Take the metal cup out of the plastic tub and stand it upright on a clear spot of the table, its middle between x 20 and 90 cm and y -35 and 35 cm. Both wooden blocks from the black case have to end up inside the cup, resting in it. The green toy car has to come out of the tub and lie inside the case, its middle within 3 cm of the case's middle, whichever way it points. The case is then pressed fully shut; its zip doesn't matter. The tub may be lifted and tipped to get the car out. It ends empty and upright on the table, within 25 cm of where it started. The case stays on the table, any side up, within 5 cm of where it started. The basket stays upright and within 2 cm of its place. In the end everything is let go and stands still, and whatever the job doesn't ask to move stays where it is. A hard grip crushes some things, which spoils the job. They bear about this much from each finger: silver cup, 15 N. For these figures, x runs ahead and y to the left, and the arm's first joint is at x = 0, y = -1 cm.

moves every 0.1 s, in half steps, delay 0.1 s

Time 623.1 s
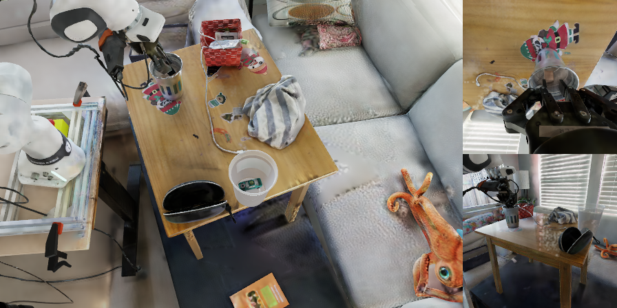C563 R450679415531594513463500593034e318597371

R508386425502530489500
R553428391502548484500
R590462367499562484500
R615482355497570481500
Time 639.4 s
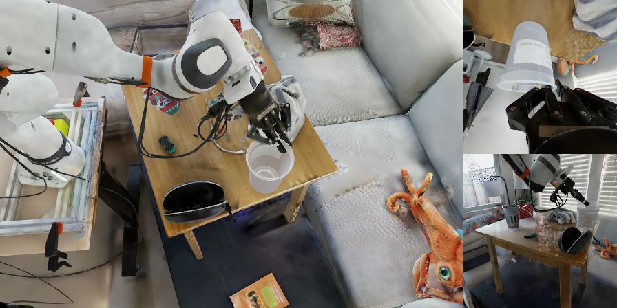C563 R530678347554565446571500571026e385599354

R500496500500500500510
R500496500
R500496500
R500496500
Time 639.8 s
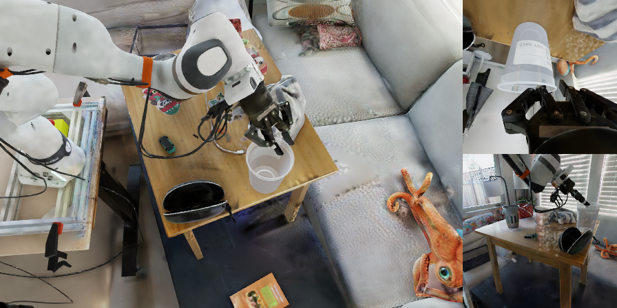C563 R530679347554565446571500571036e385599354

R500496500
R500496500
R500496500
R500496500
R500496500
R500474500
R500452500
R485420503502494503500
R470396505505486508500
R442420514509474518500
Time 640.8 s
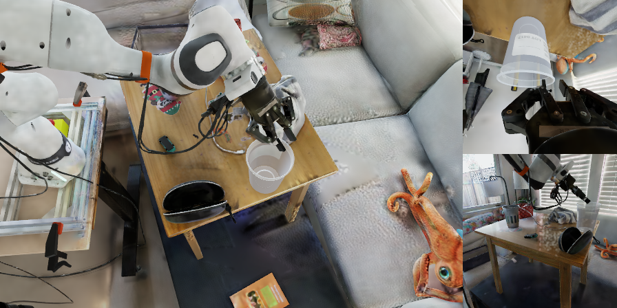C563 R530671348555567450569498572036e382597358

R423446507507466517500
R407490508504462524500
R399504499499462520500
R416504493497474514500
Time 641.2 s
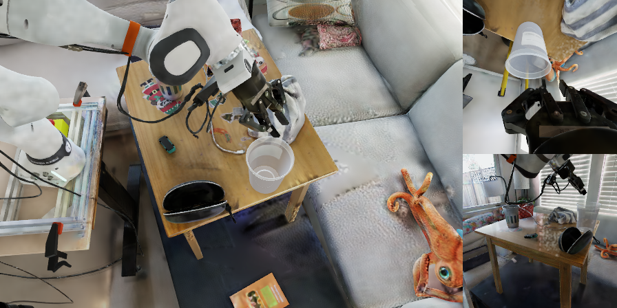C563 R522665352556576468553497585036e371592371

R412500493497470517500
R410500504499462517500
R393510513505450526500
R399512518506450524500
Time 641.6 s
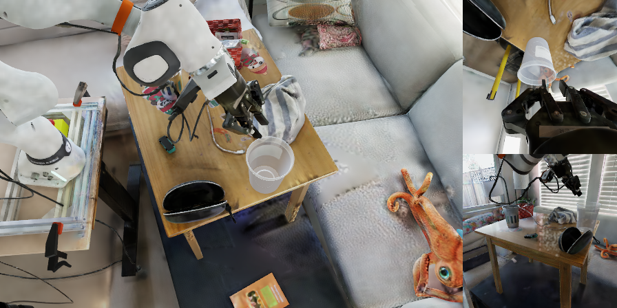C563 R512664352555580477540499592036e363591382

R372518527507438536500
R348524538506424546500
R326532545504412553500
R318536548502406554500
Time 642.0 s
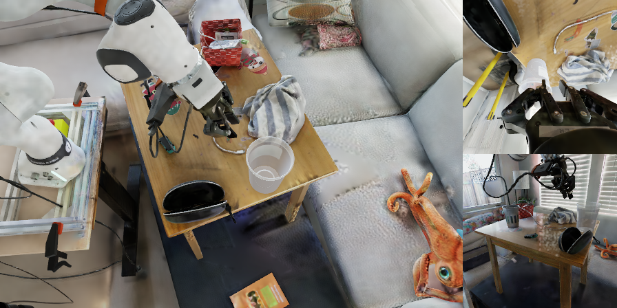C563 R491668354539592496504502600036e351590384

R322558550497412550500
R327578549494418545500
R336592546490426540500
R339600539486430538500
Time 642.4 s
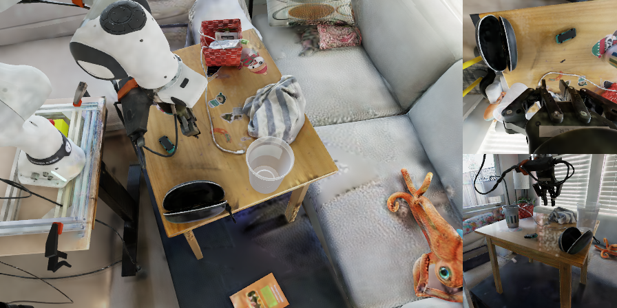C563 R467677361515599505462501593036e342591385

R364582527485442529500
R388564519488454522500
R426536508493472514500
R453516502496484508500
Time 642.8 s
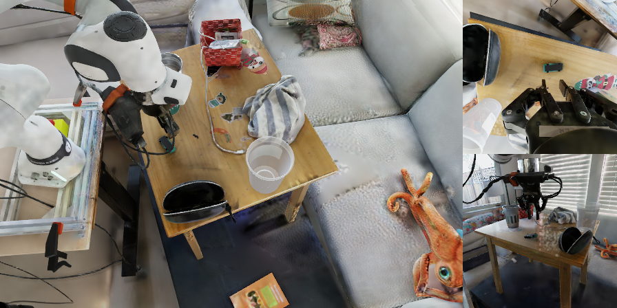C563 R451688365502600500441501581036e336592387

R473504499499490506500
R480502499501494504500
R483502499501494504500
R484502498501496504500
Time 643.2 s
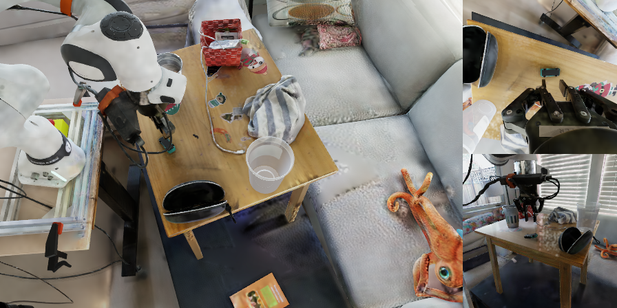C563 R450688365501600500439501579036e334592388

R487502499
R491500501
R496500501
hold
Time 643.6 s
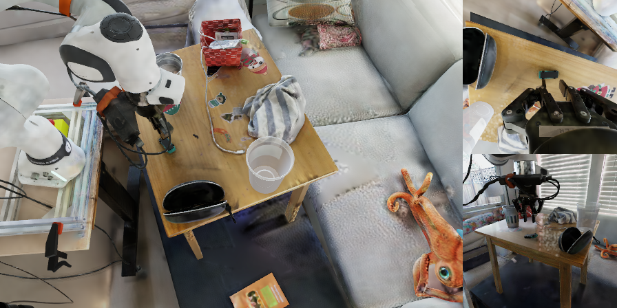C563 R448688364500600500438500578036e334593387

hold
hold
hold
R501508502500500500540
R501514502500500500540
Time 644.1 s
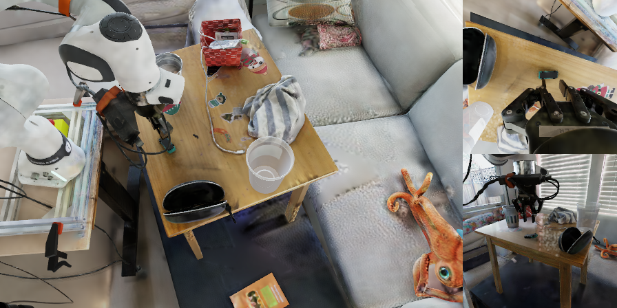C563 R448688364500600500438500578037e334593387

R504534502500500500540
R507550503502500499531
R512566504501500497523
R517576503501500497514
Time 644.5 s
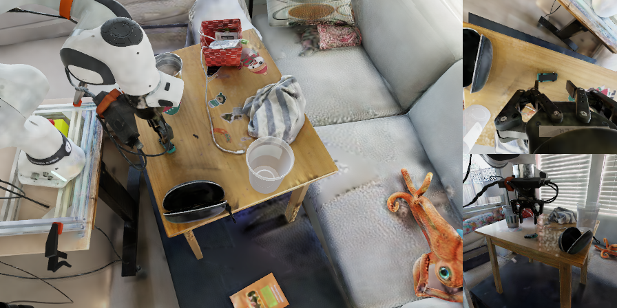C563 R447693364499600500437499578072e335592387

R517578503501500497506
R517576503
R517566503
R516560506
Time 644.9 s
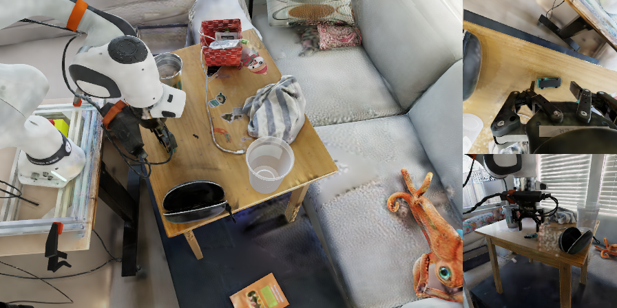C563 R447703364499600500437499578079e338591385

R516546506
R516534506
R515522505
R517514503
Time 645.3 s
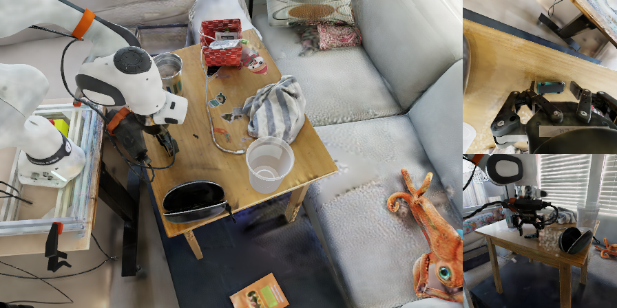C563 R447709365499600501437499577079e341591384

R517510503
R515508505
R514508503
R514508503
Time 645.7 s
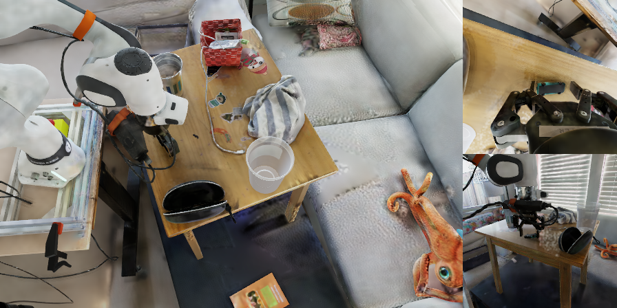C563 R447709365499600501437499577079e342591384

R511508502
R508506502
R504504499
hold
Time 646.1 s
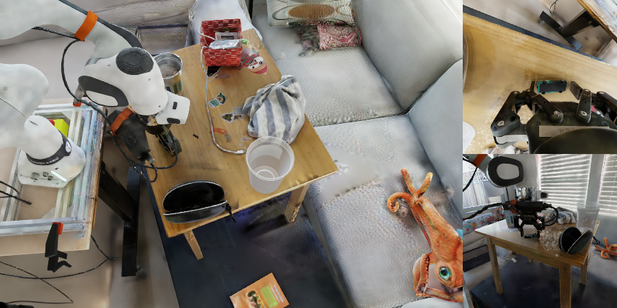C563 R448710365500600500437500577079e343590383

R502498496
R501498497
R501496497
hold
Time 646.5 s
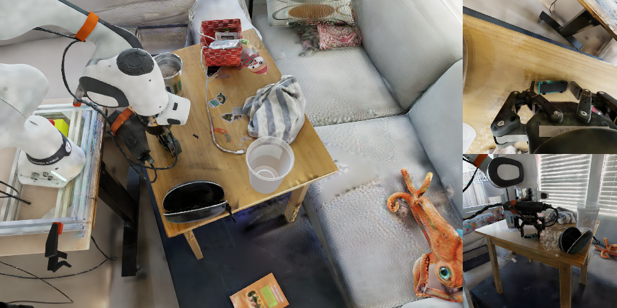C563 R449710365500600500437500578079e343590383

hold
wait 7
R497500499500500500470
R497500499501500502470
R497500499500500500473
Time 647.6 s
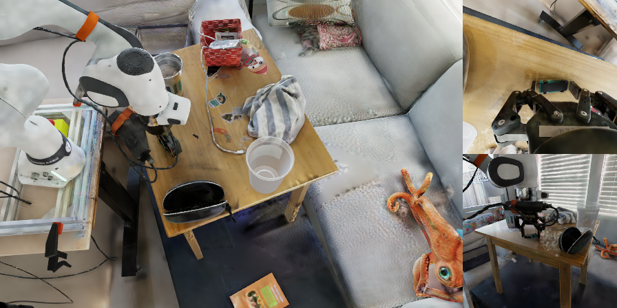C563 R449710365500600500438500578066e343590383

R498500501500500500482
R498500501501498502488
R498502501501498502489
R498502501501498502489
R498502501
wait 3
R500480500
R500460500
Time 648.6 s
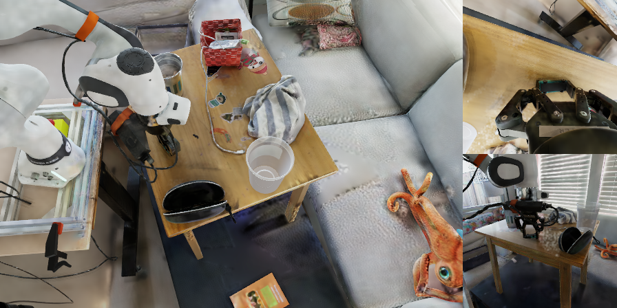C563 R448710365500600500437500578060e343590384

R504414492500494500490
R509374485501490497490
R523356451503466493490
R535358426505444489490
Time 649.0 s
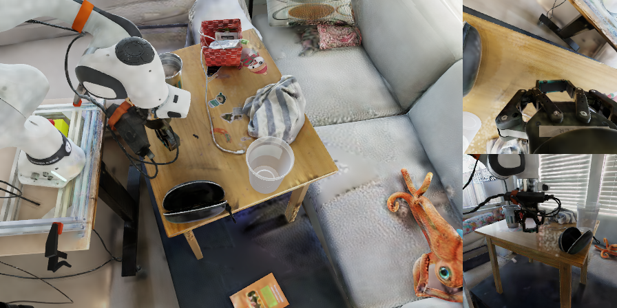C563 R450696363499600501433499574060e340591384

R548388399508426490490
R557420383512416492490
R570458370514410496490
R582486360514404500490
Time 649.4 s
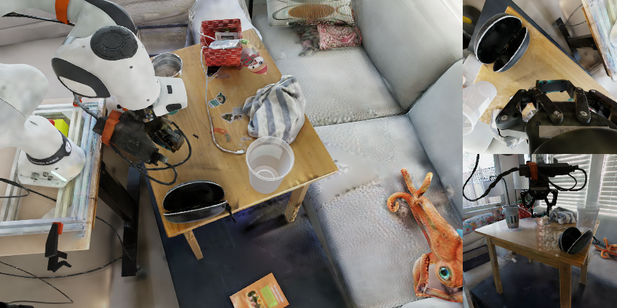C563 R455679346505600505409502542060e342590379

R592506356514402503490
R597512353514402503490
R587514381512420504490
R576510407509438503490
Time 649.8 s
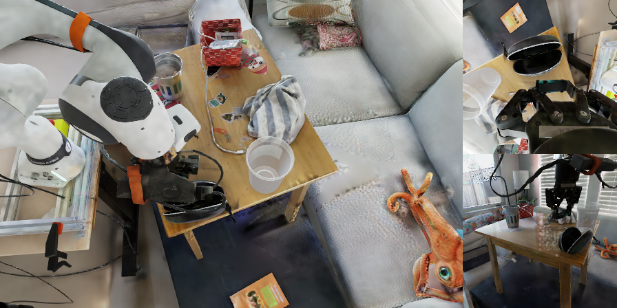C563 R463679327501599512400501500060e355590370

R556504451507462503490
R540498481506478501490
R526494500503490501490
R518492505502494499490
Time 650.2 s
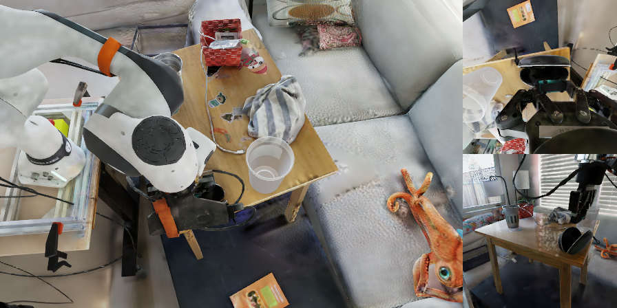C563 R470681317496599514402499480060e368592363

R513494506
R511496505
R509498503
R507500503
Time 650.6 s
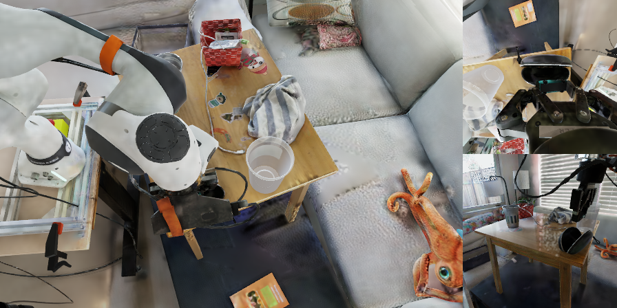C563 R471680318496599514402499478060e369592363

R506502501
hold
hold
hold
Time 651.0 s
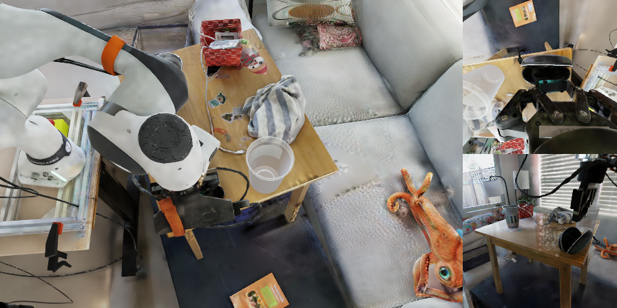C563 R471680318496599514402499478060e369592363

hold
hold
hold
hold
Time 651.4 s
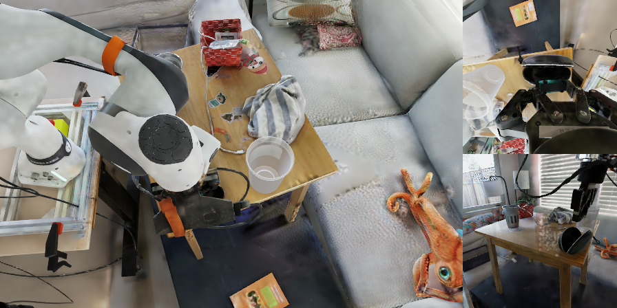C563 R472680318496599515402500478060e369592362

hold
R498508504
R497516507
R496542512
R494564516
R495586518
R495598518
R495598515
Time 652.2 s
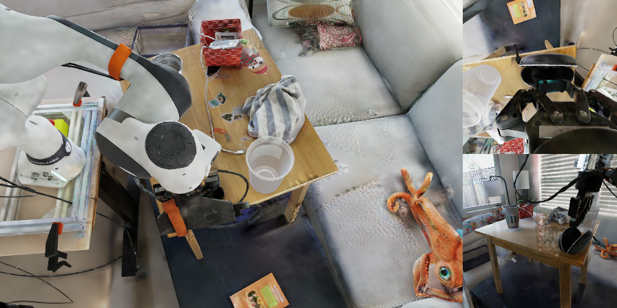C563 R471690320495599516402498478060e371592362

R495596515
R496580512
R496566512
R497546509
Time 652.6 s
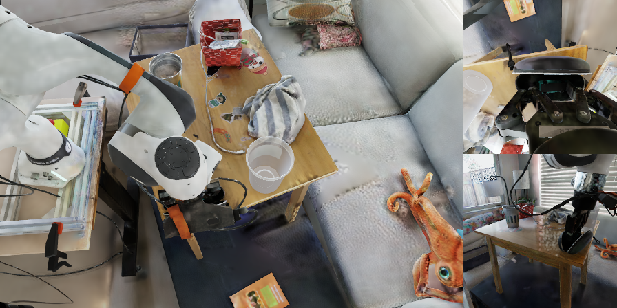C563 R471702322494599516402498478060e373593361

R498532508
R499520506
R501512504
R501508504
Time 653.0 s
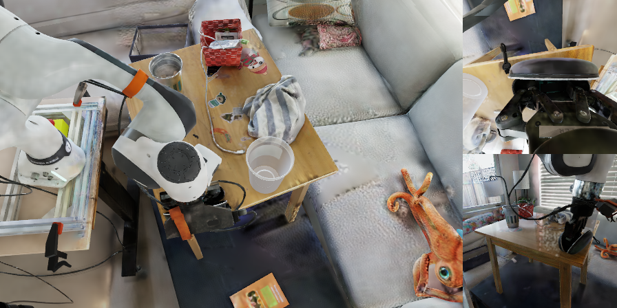C563 R470705323494599516402498478060e374594361

R501508504
R501508504
R501508504
R499506506
R496504505
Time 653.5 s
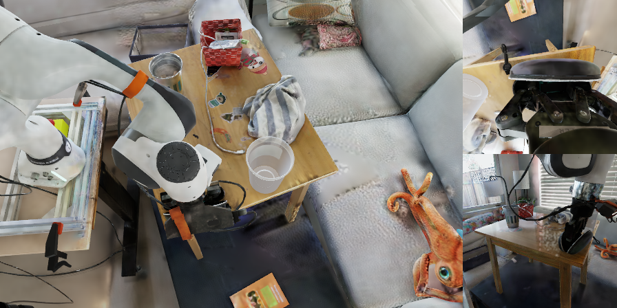C563 R471706323495599515402499478060e374594361

R496500505
R497496502
R496496501
R497494499
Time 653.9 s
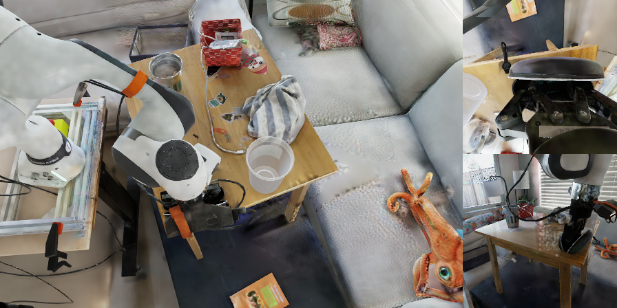C563 R471707323496599515402500478060e374593362

R499496498
hold
hold
R499502498501502502529
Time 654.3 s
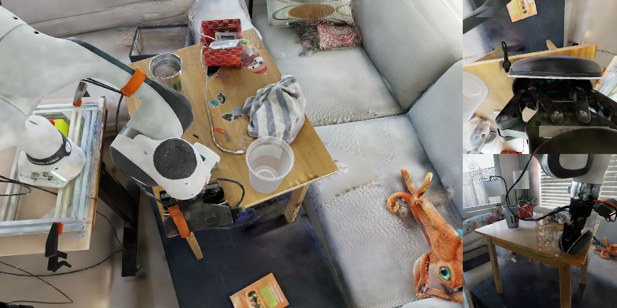C563 R471706323497599515402500478060e373593362

R499502498501502502529
R500502500501502502528
R500502500501502502519
R501502502501500502510
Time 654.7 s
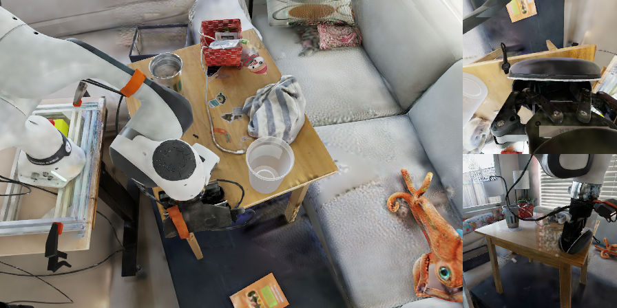C563 R470706323497599515402500478087e373593362

hold
hold
hold
hold
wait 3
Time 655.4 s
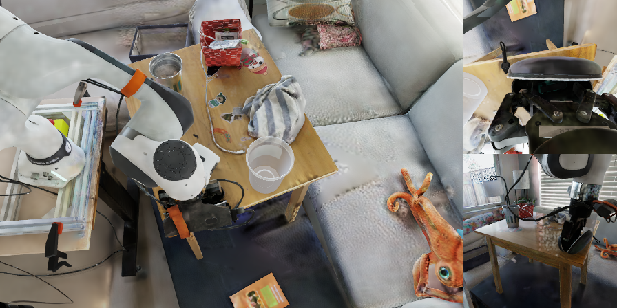C563 R470706323496599515402500478089e373593362

hold
R504482495
R504464492
R506428487
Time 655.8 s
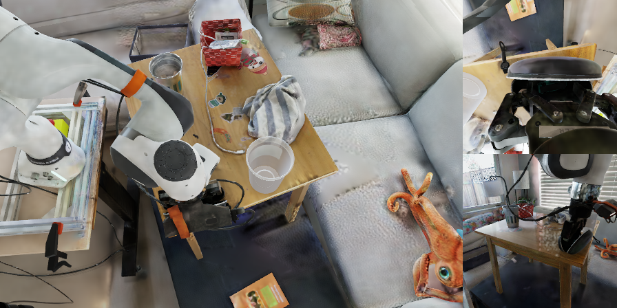C563 R470705323496599516402499478089e373593362

R505398482
R503378479496510498500
R500372478496520498500
R496402483492552498500
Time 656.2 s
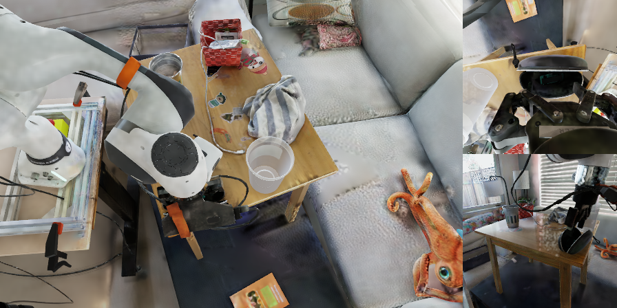C563 R472691321497599517402500481089e371592362

R495434489488580500500
R494468494486606504500
R494488494484622505500
R495498496481632508500
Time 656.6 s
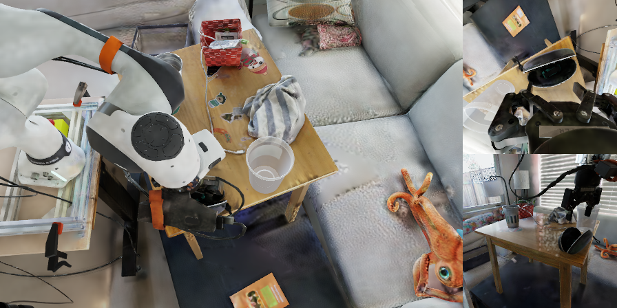C563 R473682320502599514404498529089e367591364

R496502501481636508500
R496500501482634509500
R496498501482632509500
R495496496484608508500
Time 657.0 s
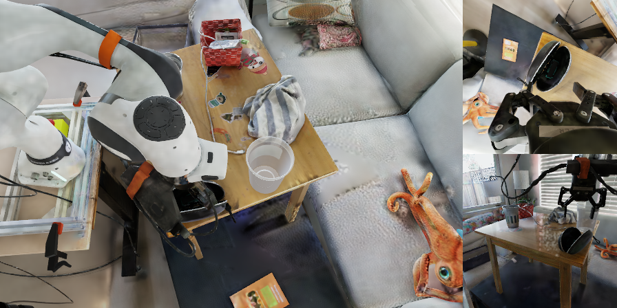C563 R474682321502600507438495578089e365591365

R496496493487586506500
R495496492489552502500
R492496488489528502500
R492496488491514501500
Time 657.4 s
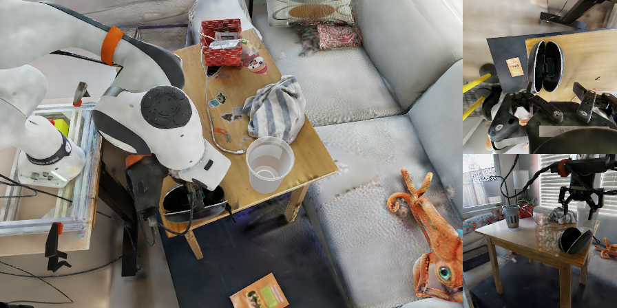C563 R474682322500600504475496597089e365591366

R492496488491506501500
R493496490491504501500
R493496490491502501500
R494496494493502500500
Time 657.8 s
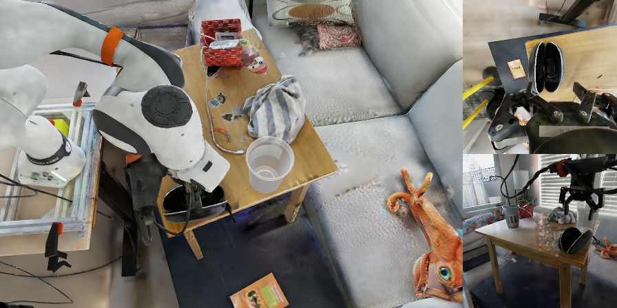C563 R474682321499600502479498598089e365591366

R496496498
R497498499
hold
R498504501
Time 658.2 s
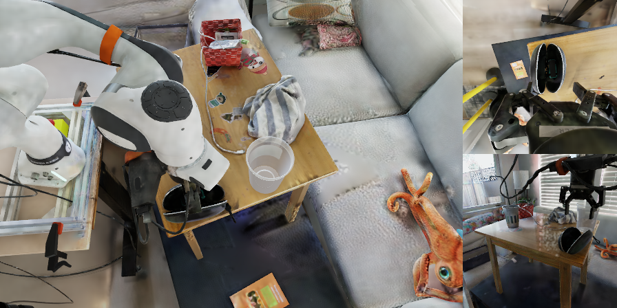C563 R473681320499600500479500598089e365591366

R498504501
hold
hold
hold
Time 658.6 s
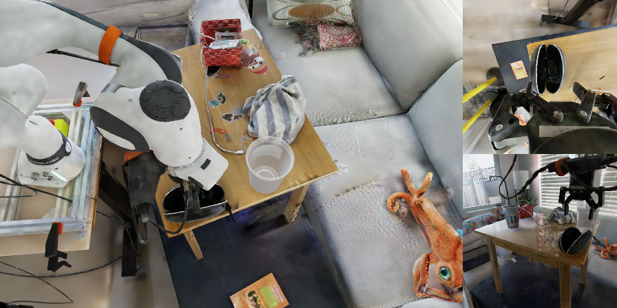C563 R473681320500600500479500598089e364591366

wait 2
R500508500
R497518499497498499500
R494540499492498498500
R491558501489496498500
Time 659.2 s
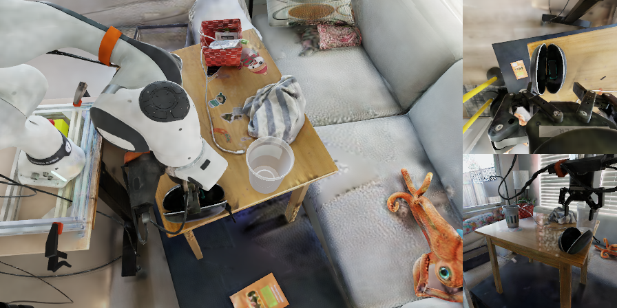C563 R473683320500600499479501598089e364591366

R491564504489498498500
R490560507492498498500
R492548505494498499500
R495538503
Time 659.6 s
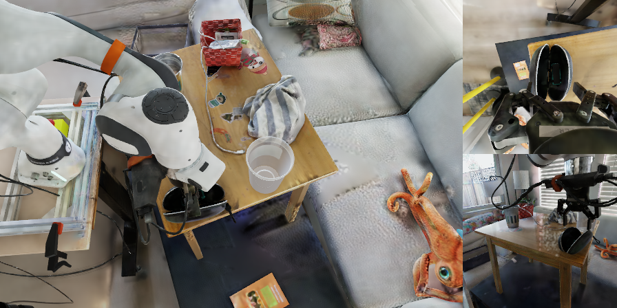C563 R472692320501600494478506597089e364591366

R498526501
R500518500
R501512502
R501510502
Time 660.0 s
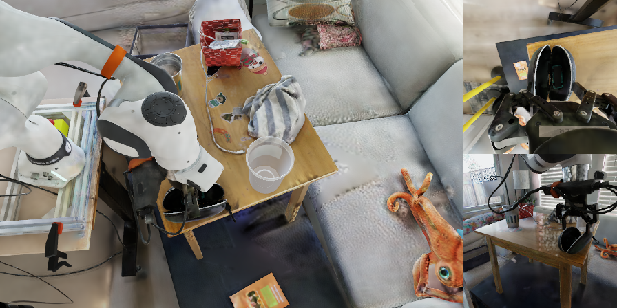C563 R472695320503600492477508597089e364591367

R499510503
R499510503
R499510503
R499510503
R499510503
R499510503
R499510503
R499510503
R499510503
R499510503
R499510503
R500490500504500502460
R501470497507500503460
